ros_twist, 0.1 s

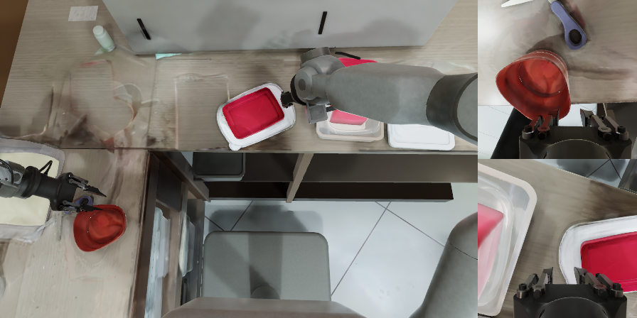R 595 -78 48, 34 9 -94, -28 96 -1, 35. L 290 424 94, -9 -49 -87, 99 -9 -5, 35. Camera 148 4 918, 30 7 -95, 2 -100 -7

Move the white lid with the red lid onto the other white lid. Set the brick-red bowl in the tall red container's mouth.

right_twist: {linear: {x: 0.000, y: 0.000, z: 0.000}, angular: {x: 0.00, y: 0.00, z: 0.00}}
right_gripper: {position: 0.036}
left_twist: {linear: {x: -0.007, y: 0.001, z: -0.007}, angular: {x: -0.03, y: 0.01, z: 0.02}}
left_gripper: {position: 0.036}
